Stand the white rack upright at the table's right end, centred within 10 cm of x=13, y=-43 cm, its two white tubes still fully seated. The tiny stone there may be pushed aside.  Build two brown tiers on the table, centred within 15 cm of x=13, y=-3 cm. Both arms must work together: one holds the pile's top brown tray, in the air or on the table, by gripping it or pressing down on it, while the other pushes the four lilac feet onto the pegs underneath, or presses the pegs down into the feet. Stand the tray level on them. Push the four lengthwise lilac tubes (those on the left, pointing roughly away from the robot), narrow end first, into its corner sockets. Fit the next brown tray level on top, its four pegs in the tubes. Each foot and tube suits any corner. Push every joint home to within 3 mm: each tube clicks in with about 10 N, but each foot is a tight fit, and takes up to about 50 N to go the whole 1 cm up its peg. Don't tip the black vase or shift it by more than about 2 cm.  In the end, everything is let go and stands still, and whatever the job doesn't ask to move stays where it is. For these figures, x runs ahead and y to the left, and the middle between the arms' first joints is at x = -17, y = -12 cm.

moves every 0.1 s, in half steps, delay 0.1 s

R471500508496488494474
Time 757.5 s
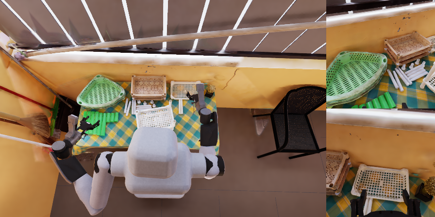C572 R557759368491559580599500512070e571751244 L392757318531557576593499463071e421731203

R439500518491474487474
R406496533486460479485
R389494540484450475500
R387492544484448469500
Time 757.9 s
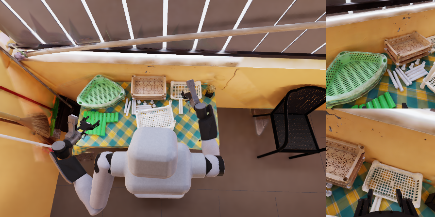C572 R538760372477567570593494537045e582743260 L392757318531557576593499463071e421731203

R389496546481444463500e599348703
R391494552483442459500e541338704
R398484561487446463500e481344684
R390480554486444467500
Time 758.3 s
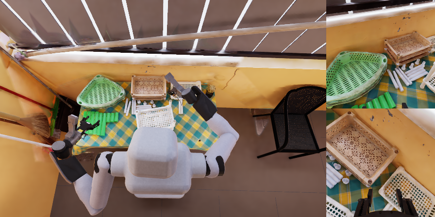C572 R516762377469581550572486568045e593723289 L392757318531557576593499463071e421731203

R389478550488446469500
R417486492488448469500
R445494436488448469500
R463504400486448471500
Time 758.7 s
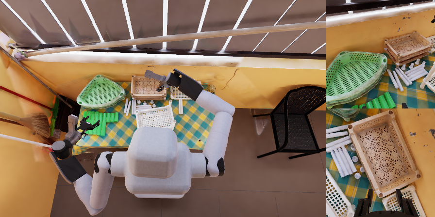C572 R495762377472592526536485592045e579697313 L392757318531557576593499463071e421731203

R472506390486450473500
R472508386486450475500
R474510390486452477500e449432516
R480508415489464483500e453444511
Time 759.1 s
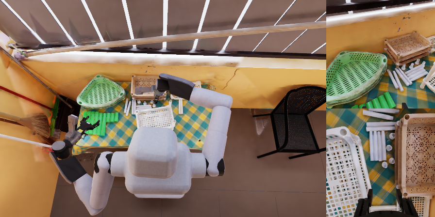C572 R488765350485599503494496600045e571682318 L392757318531557576593499463071e421731203

R488504441493474484500
R494502472497486492500
R497500492
hold
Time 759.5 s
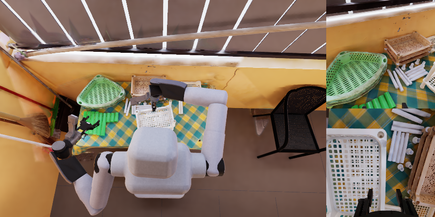C572 R486765342491600499483500598045e565676319 L392757318531557576593499463071e421731203

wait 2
R520498505
R539498507
R545500507
R538500505
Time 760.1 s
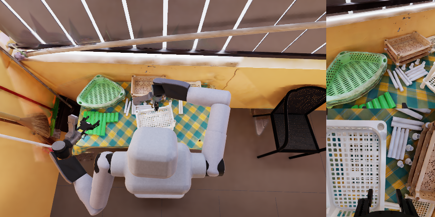C572 R491765343491600499482499598045e569675319 L392757318531557576593499463071e421731203

R522500502
R508500501
hold
hold
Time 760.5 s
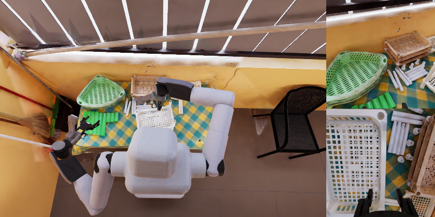C572 R495765344491600499482499598045e572675318 L392757318531557576593499463071e421731203

hold
R482500495
R463500491
R455500489
R459500491
R475500494
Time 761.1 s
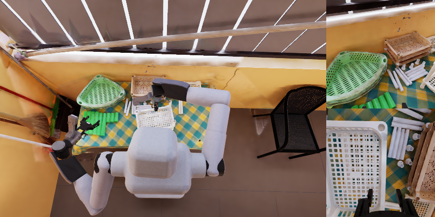C572 R489765343491600499482499598045e567675319 L392757318531557576593499463071e421731203

R490502497e488494501
Re494492500
hold
hold
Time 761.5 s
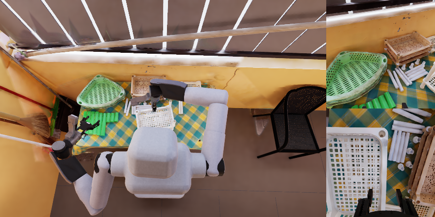C572 R487765342491600499482500598045e565675319 L392757318531557576593499463071e421731203

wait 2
R518500505
R537500507
R545500509500498498500
R541498507
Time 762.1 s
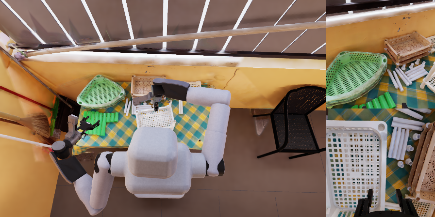C572 R491765343491600499482500598045e568674319 L392757318531557576593499463071e421731203

R523498506
R508500503
hold
hold
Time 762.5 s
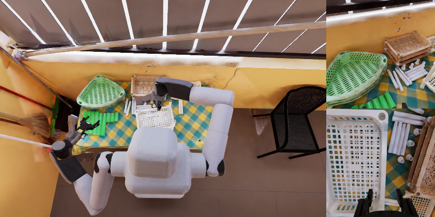C572 R495765344492600499481500598045e570673318 L392757318531557576593499463071e421731203

R484500495
R465500492500502500500
R457500489
R461502489
R477502494
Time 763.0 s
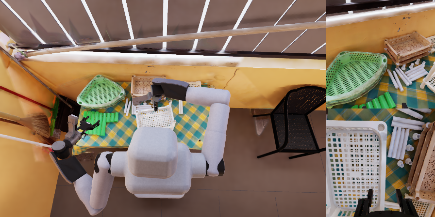C572 R488765342492600499482499598045e566674319 L392757318531557576593499463071e421731203

R492502497
hold
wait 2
R520514503
R541528507
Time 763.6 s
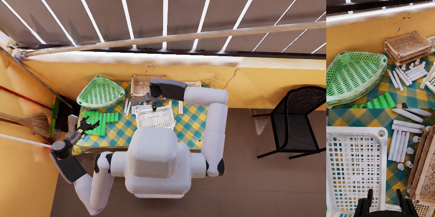C572 R487765342492600499482499598045e565675319 L392757318531557576593499463071e421731203

R547546509
R536554505500498500500
R520554499
R510550497
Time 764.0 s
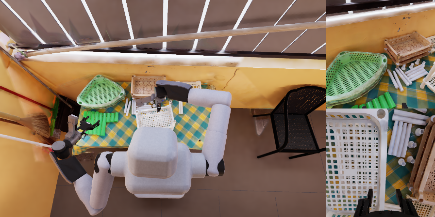C572 R494774344491600499481499598045e570678319 L392757318531557576593499463071e421731203

R502528498
R500510498
hold
hold
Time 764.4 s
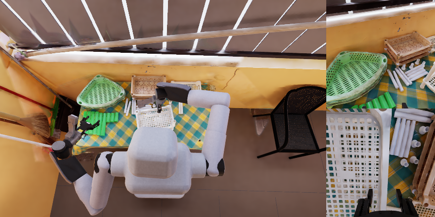C572 R495779344491600499481499598045e569681319 L392757318531557576593499463071e421731203

hold
R482502495
R463500493500502500500
R457500491
R459500493
R478500496
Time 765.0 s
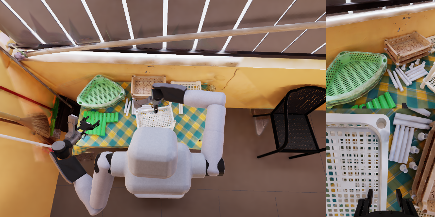C572 R488779343491600499482499598045e565682320 L392757318531557576593499463071e421731203

R492500499
hold
hold
hold
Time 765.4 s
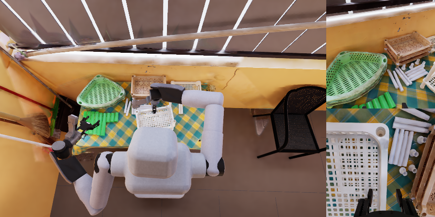C572 R486779343491600499482499598045e563683320 L392757318531557576593499463071e421731203

hold
R500500498500502500460 L500500500500500500460
R500500498500502500460 L500500500500500500460
R500500498500500500469 L500500500500500500468
R500500500500500500488 L500500500500500500487
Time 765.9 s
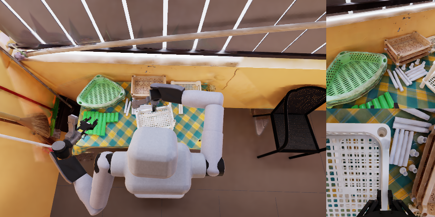C572 R486779342491600499483499598000e563683320 L392757318531557576593499463030e421731203

hold
hold
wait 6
R514474499500494500500
R526448496500490500500
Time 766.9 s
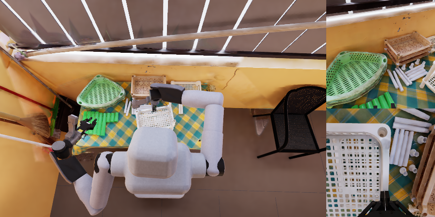C572 R487778341491600498481500598000e565681319 L392757318531557576593499463026e420730202

R562454500502474500500 Le481474483
R594474495502458500500 Le476466478
R614490494502454498500 L523520510492498503500
R614494492502454498500 L544528533492492501500
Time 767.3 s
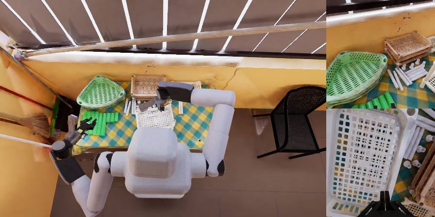C572 R503771340491600496454499589000e576672316 L393759319528559575594500465026e419728202

R613498488500454498500 L576538553490490501500
R611498488500454500500e579484456 L591548564488488501500
R612498490500454500500e577490452 L605548569488490501500
R609500486500456500500 L605550569486490501500
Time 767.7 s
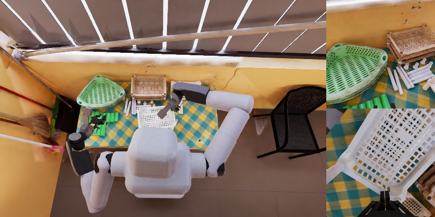C572 R522771337493600494428499570000e590667309 L405768329520566572596499474026e422733206

R609500488502456500500 L607550568486490499500
R609498486500454500500 L607552568488488499500
R609498486500454498500 L605558567488488501500
R609498488500456498500 L603566565486488499500
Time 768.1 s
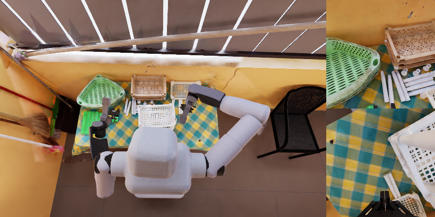C572 R547772334497600493406500535000e605667296 L426781344510575565599500486026e430745222

R607498486500456500500e561528431 L599574561486490499500
R605500486500456502500e561538427 L594580557484490499500
R571522487498472502500 L586586548484490499500
R544538493500486502500 L581584544486490499500
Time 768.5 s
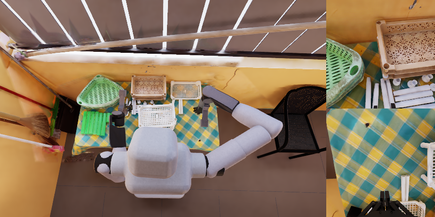C572 R566772332499600492400500507000e614670286 L441793356504581559600500494026e443751237

R520538495498492500500 L560570530488492501500e539502545
R506532496 L548554521492494499500e514500533
R500518498e502520502 L516534505
R502506498e506516494 L505520492
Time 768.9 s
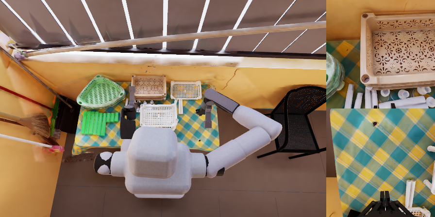C572 R569778331500600491400500502000e615673285 L452804364501584555600500499026e452752247

L497514488
L497514486
L497514486
L497512488
